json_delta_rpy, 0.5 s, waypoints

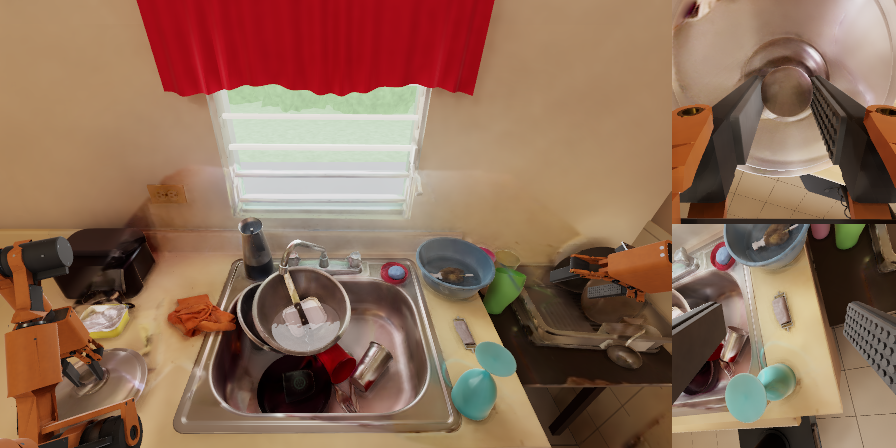R 477 -451 308, 54 20 -81, -18 -92 -35, 73. L 421 538 85, -2 0 -100, 38 -93 -1, 31. Base. Camera 49 -1 761, 81 0 -59, 0 -100 0

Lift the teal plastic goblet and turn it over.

{"right": {"position": {"x": 0.7, "y": -0.5, "z": 0.9}}, "left": {"position": {"x": 4.0, "y": -4.0, "z": 18.0}, "rotation": {"roll": 1.1, "pitch": -0.4, "yaw": 0.2}, "grip": 1.00}, "base": {"forward": -0.1, "left": 0.1, "turn_left": 0.0}}
